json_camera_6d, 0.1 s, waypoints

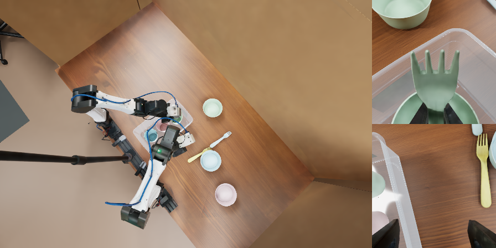R -25 94 985, 35 -6 93, 43 90 -10, 60. L -50 -47 1098, 75 13 65, 3 97 -23, 13. Camera 1168, 0 -22 -98
{"right": {"position": [-0.025, 0.094, 0.985], "rotation": [0.834, -0.435, -0.341, 0.428, 0.898, -0.099], "gripper": 0.060}, "left": {"position": [-0.050, -0.047, 1.098], "rotation": [0.661, -0.197, -0.724, 0.032, 0.971, -0.235], "gripper": 0.013}}

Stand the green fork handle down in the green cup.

{"right": {"position": [-0.025, 0.093, 0.984], "rotation": [0.834, -0.430, -0.345, 0.424, 0.900, -0.099], "gripper": 0.060}, "left": {"position": [-0.048, -0.047, 1.096], "rotation": [0.657, -0.193, -0.729, 0.036, 0.974, -0.225], "gripper": 0.000}}
